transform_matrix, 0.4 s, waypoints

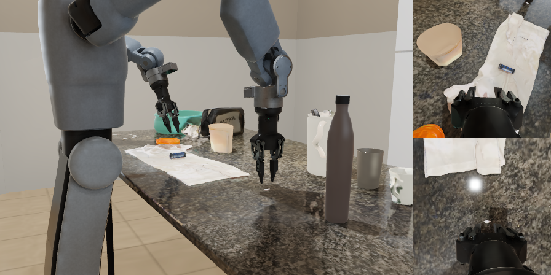R 392 -355 33, 0 -1 -100, 100 1 0, 32. L 357 209 88, 12 -43 -89, -86 -50 13, 46. Camera -231 -1257 331, 44 88 -17, 90 -44 0
right matrix: -0.010 1.000 -0.003 0.392 1.000 0.010 -0.007 -0.355 -0.007 -0.003 -1.000 0.033; gripper: 0.032
left matrix: 0.500 -0.858 0.121 0.357 -0.750 -0.498 -0.435 0.209 0.433 0.127 -0.892 0.088; gripper: 0.046

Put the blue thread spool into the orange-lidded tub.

right matrix: -0.010 1.000 -0.004 0.392 1.000 0.010 -0.007 -0.355 -0.007 -0.004 -1.000 0.033; gripper: 0.031
left matrix: 0.857 -0.471 0.207 0.331 -0.428 -0.876 -0.221 0.163 0.285 0.101 -0.953 0.086; gripper: 0.045
